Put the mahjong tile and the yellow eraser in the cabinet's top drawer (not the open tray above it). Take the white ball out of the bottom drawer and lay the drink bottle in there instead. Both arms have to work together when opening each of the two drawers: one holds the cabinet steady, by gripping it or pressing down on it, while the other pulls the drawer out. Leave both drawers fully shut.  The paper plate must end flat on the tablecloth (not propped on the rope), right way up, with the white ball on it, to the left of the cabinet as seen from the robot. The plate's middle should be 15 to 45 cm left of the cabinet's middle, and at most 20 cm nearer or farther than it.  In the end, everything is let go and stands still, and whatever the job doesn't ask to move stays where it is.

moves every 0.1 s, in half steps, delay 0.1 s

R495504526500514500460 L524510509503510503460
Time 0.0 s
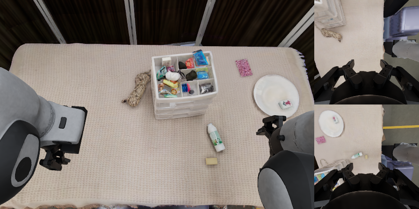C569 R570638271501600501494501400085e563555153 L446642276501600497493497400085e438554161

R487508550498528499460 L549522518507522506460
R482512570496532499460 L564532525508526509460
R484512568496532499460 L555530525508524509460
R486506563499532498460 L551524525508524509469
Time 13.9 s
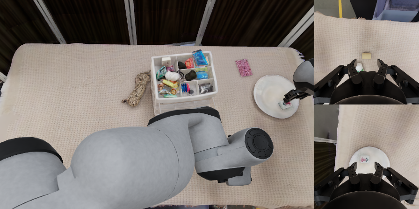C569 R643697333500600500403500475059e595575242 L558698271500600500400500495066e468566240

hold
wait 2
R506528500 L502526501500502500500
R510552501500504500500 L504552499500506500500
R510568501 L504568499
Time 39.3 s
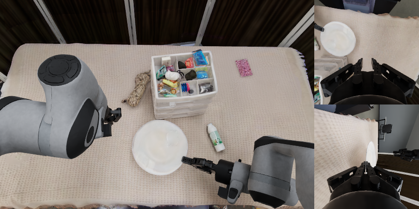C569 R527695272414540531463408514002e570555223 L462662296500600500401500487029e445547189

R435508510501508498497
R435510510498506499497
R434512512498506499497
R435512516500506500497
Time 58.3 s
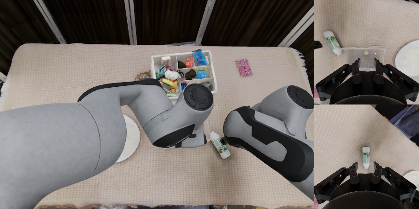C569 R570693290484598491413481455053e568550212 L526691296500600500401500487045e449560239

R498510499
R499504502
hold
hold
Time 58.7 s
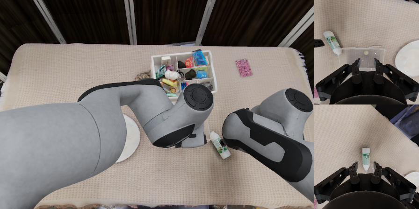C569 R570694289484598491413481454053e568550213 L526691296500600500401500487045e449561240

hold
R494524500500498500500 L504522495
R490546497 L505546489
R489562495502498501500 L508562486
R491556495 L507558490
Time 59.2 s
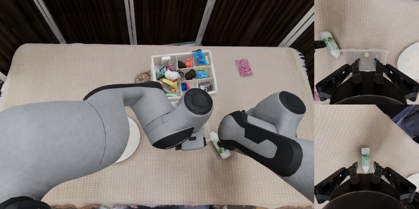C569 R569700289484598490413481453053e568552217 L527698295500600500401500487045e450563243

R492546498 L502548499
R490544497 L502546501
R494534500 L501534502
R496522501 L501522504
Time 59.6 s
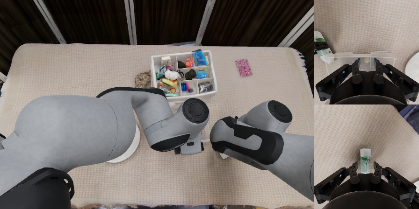C569 R567710288484598491414481453053e569556225 L527708293500600500401500487045e452568249

R499506504 L501506504
hold
R500502500501498498460 L502500501500500500460
R500504500501498498460 L500500500500500500460
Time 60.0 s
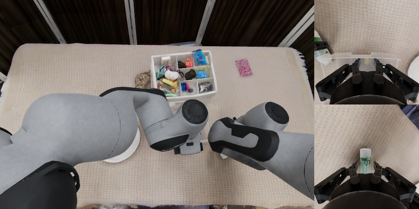C569 R567712288484598491414482453051e569557227 L527710294500600500401500487043e453570250

R500504500500500500460 L500500500500500500460
R502502499500500500460 L501500498500500500469
R502500501500500500466 L501500498500500500479
R502500501500500500466 L501500498500500500479
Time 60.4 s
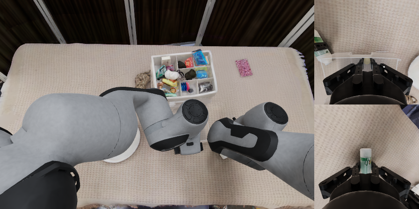C569 R566712288484598491414482453034e569557227 L527710294500600500401500487020e453569250

R506476502500500500466 L500478500500500500479
R509450505 L500458500
R509432505 L496440499
R508434500 L495442496
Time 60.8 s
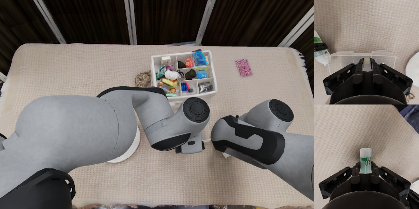C569 R568706289484598492414482453034e568555223 L528705295501600501401501487020e452567248

R505468497 L497462495
R503492497 L497476495
R499504498 L497484495
L497484497
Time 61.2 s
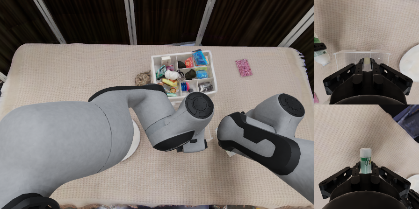C569 R569700289484598491414482453034e568552217 L528698294500600500401500487020e451563243

L496482499
L499484498
L497486497
L497490497
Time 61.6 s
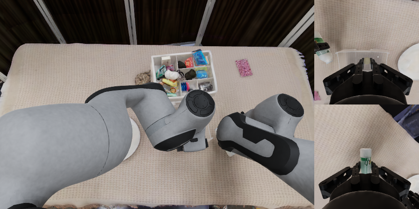C569 R569700289484598491414482453034e568552217 L528695294500600501401501487020e450562241

L497496497
hold
hold
hold
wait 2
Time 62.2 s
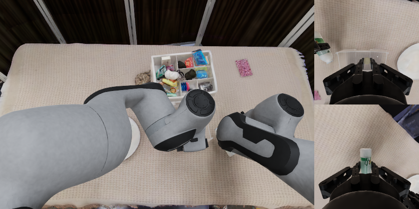C569 R569700289484598491414482453034e568552216 L527694294500600500401500487020e450561240

R483476501503490497490 L471498500
R468450501504482495490 L444498500
R454436501506480495490 L427496501
R458444502506478495490 L434498499
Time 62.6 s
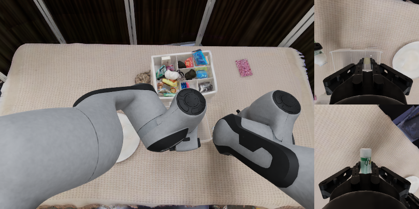C569 R564693289487599492418485444034e566550211 L519694294500600500401500487020e448559237

R457466510506474495490 L438500499
R447474516506472493490 L437500500
R442490527508468494490 L435502502
R443504529509466492490 L435504500
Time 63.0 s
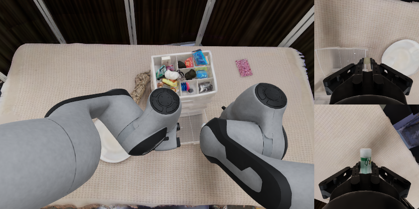C569 R553685292493600495431491428034e563548205 L505694295500600500401500487020e445555231

R448524535508468494490 L438508499
R449532537506470493490 L438510499
R451536538506470493490 L439512501
R452536536508470494490 L437514500
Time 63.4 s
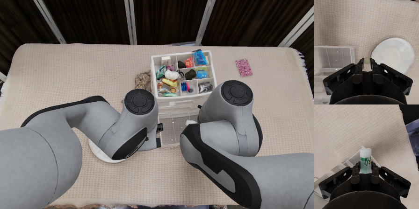C569 R542689298498600500451499413034e561550212 L491696295500600500401500487020e443553227

R467550526506482495490 L437514502
R485564516502492499490 L437514500
R499566512 L437514502
R499560510 L437516500
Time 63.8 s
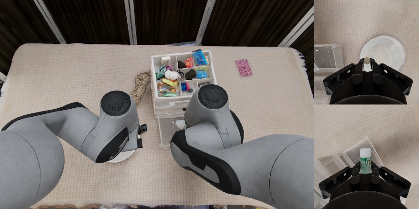C569 R536700302501600502462503408034e559555223 L478699295500600500401500487020e440553225

R498540506 L437518502
R498528506 L439520503
R501512504 L458536502
R501506502 L477554502
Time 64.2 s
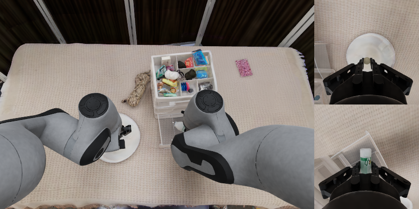C569 R536708303501600503462503408034e559559230 L464703295500600500401500487020e436553227

R499502502500500500514 L498550501
R499504502500500500509 L502530507
R499504502500500500509 L500508508
R501504502 L501502502
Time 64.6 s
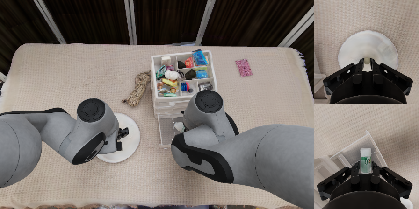C569 R536708303501600503462503408041e559559231 L462711295500600500401500487020e432557234

R501504502 L501504502500500500519
L501504502500500500519
L501504502500500500519
L501502502500500500511
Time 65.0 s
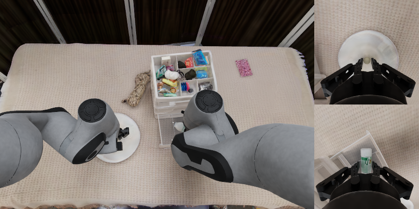C569 R536709303501600503462503408043e559559231 L463711295500600500401500488033e432558235

hold
hold
L505474497
L509444492
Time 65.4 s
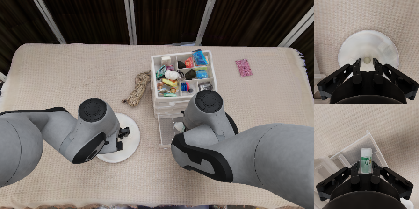C569 R536709303501600503462503408043e559559231 L463711295501600500401501487040e433557233

L505436489
L520462475508500502488
L542488464513500500488
L551498453515500500492
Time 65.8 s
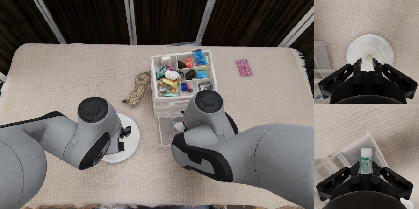C569 R536709303501600503462503408043e559559231 L467701292500600503401500488032e439552223

L544496457515500504500
L545498461516500503500
L545502461514498502500
L521502477508498500500
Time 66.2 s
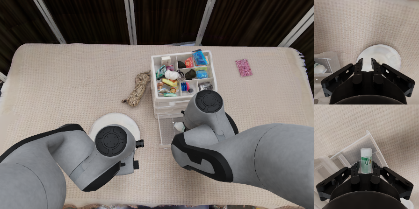C569 R536709303501600503462503408043e559559231 L478701283499599514401500488028e445550217

L520498483508500502500
L522498481508500500500
L531500474510500501500
L515498486
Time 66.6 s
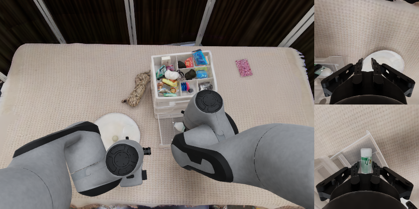C569 R536709303501600503462503408043e559559231 L483701278498598519401500488028e447550217

L506498493
L509500492504500501500
L515500486
L514500487506500502500
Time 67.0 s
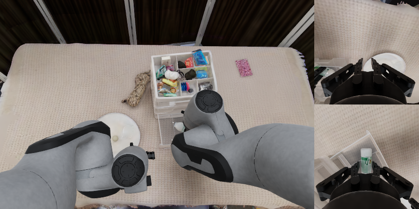C569 R536709303501600503462503408043e559559231 L486701276498597522401501488028e447550216

L509498492
L509498492
L509498490504500501500
L507500492
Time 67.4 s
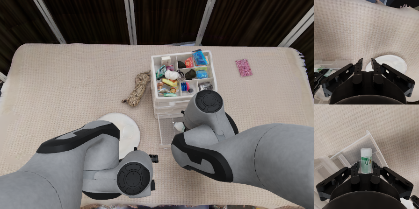C569 R536709303501600503462503408043e559559231 L489701274498597524401501488028e448550216

L504500495
hold
hold
hold
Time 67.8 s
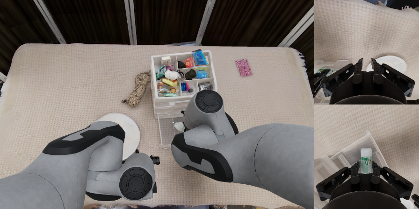C569 R536709303501600503462503408043e559559231 L489701273497597526401500488028e449550215

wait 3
R498470499 L520502504
R499440498 L538504507504500501500
R500422494 L550506508
R515430490 L554506509506500502500
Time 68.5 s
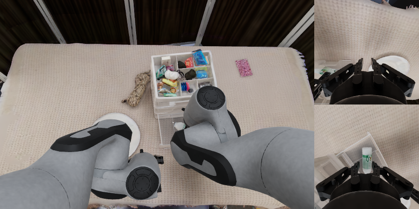C569 R536701304501600503462503408043e559556226 L494702274497596527401500488028e449551218

R528442489 L553506511
R527460493 L541506510
R536470492500500500540 L545508509504498499500
R548480491500500500540 L554508509
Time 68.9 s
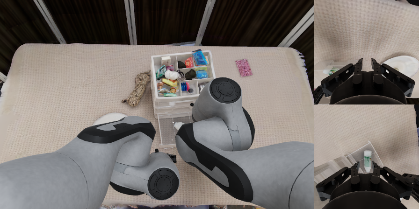C569 R540690303501600503462503408045e561551215 L504703275496596529401500488028e450553225

R569478491500500500539 L571508513506500500500
R567474491500500500530 L571508514506500502500
R557476490498500499522 L558508521506500502500
R559480490498500499513 L551508525
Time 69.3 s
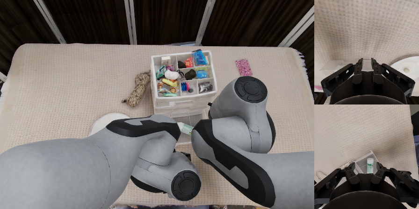C569 R554686302501600503462503408076e563550210 L517704278496595532401500487028e452557233

R563478491 L524506538
R564478489 L501504546
R562478489 L489502553506500500500
R561478491 L494502555510500501500
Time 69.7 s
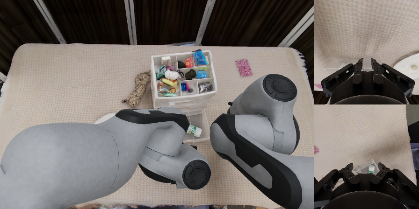C569 R567681301501600503462503408085e565548205 L521705285495594534401500487028e453561239

R561480491 L498502556510500501500
R563478491 L498502556508500500500
R562478493 L493502558508502500500
R562476493 L493502558508502500500
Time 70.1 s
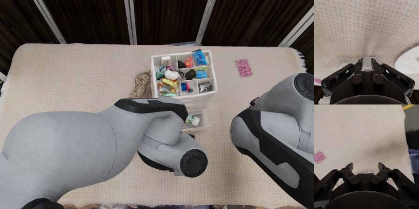C569 R581677299501600503462503408085e567548202 L520705297495592540401500487028e452563242

R533486495 L496502557508500500500
R507494496 L496502557510500501500
R490500497 L497502547508500502500
R497500497 L497504539506500502500
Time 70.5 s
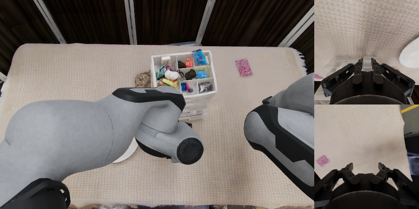C569 R587675299501600503462503407085e568548200 L518704308494589545401500487028e452565246

L498502529
L500502523
L501502519
L501502519
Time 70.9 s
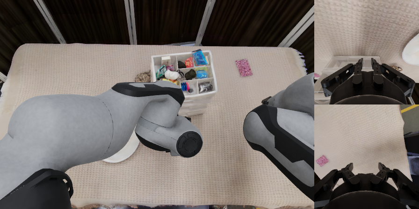C569 R587675299501600503462503408085e568548200 L518705314494588547401500487028e452567247

L500502513
L500502508
L501496482
L504490457
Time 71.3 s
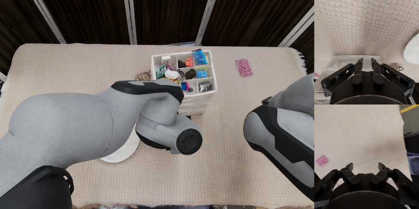C569 R586675299501600503462503408085e568548200 L518705315494588546401500487028e452567247

L505476441500500500540
L502462444502500501540
L497458462501500498540
L492464471500500500540
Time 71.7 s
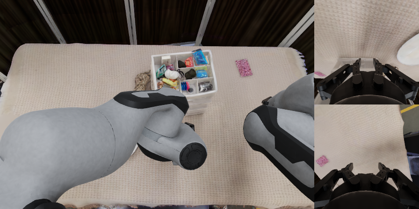C569 R587675299501600502462503408085e568548200 L519699305494588547401500488046e453562240

L492470479500500500534
L498484487500500500525
L498488485498500499515
L496488486498500499506
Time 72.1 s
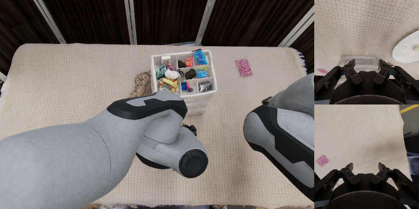C569 R587675299501600502462503408085e568548200 L518694301494588547401500488082e453557233

L497482489
L497484489
L498488487
L497488489
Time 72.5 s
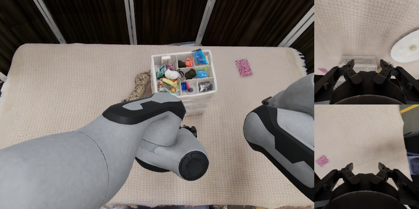C569 R587675299501600502462503408085e568548200 L518691299495588547401500488085e453555229

L497486489
L498490491
L497496495
hold
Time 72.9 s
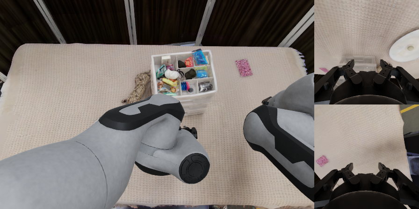C569 R587675299501600502462503408085e568548200 L518689298495588547401500488085e453554226

hold
L499500496
L499500496
hold
hold
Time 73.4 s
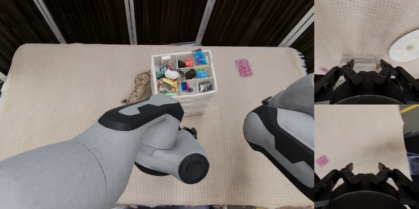C569 R587675299501600502462503408085e568548200 L518689298495588546401500488085e453554226

hold
hold
hold
hold
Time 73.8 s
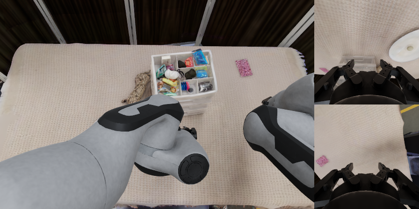C569 R587675299501600502462503408085e568548200 L518689298495588547401500488085e453554225

hold
hold
hold
hold
